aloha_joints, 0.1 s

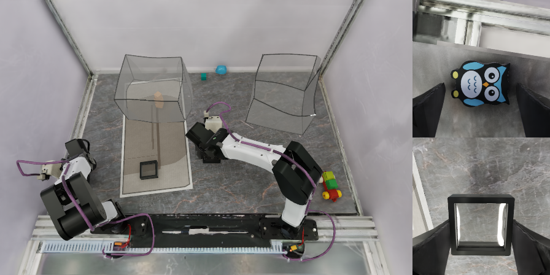R joints 54 103 72 -39 26 47, 264 -23 71, 54 1 -84, 3 -100 0, 68. L joints 32 72 29 -28 -41 -61, 136 492 25, -15 68 -72, 98 19 -2, 84. Camera -167 -24 966, 49 2 -87, 3 -100 -1
[0.562, 1.257, 0.500, -0.482, -0.714, -1.067, 0.98, 0.935, 1.792, 1.264, -0.677, 0.449, 0.826, 0.80]

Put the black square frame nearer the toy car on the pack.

[0.562, 1.257, 0.500, -0.482, -0.715, -1.067, 0.99, 0.977, 1.927, 1.490, -0.789, 0.488, 0.837, 0.32]
